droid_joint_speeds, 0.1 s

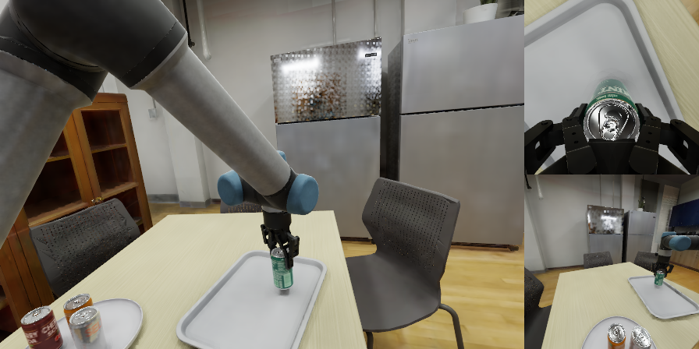R joints -208 -55 102 -137 -90 9, 604 -167 106, 1 0 -100, -60 -80 0, 54. Camera -14 -339 507, 92 30 -23, 29 -95 -10

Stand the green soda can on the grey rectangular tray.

[0.00, 0.06, -0.01, -0.05, 0.01, -0.01, 0.75]
